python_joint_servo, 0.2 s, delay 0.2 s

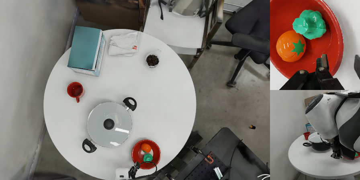R joints 80 43 -38 -136 6 155 35, 382 183 72, 7 -46 -89, -8 88 -46, 40. Camera 519 52 1471, 11 -11 -99, -70 -71 0
arm.servo_j([1.394, 0.758, -0.656, -2.382, 0.099, 2.708, 0.618])
arm.gripper.move(0.040)

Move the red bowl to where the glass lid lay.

arm.servo_j([1.533, 0.578, -0.789, -2.397, 0.029, 2.507, 0.657])
